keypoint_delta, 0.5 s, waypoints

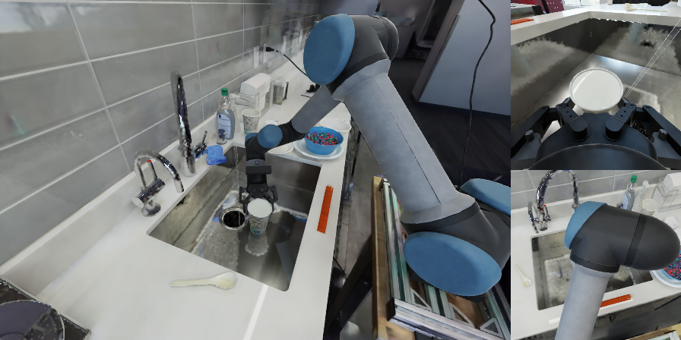R 41 621 560, 9 61 -79, -99 0 -11, 85. Camera 698, 3 60 80, 100 -4 0

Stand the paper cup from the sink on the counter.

R499499500494500500508500501
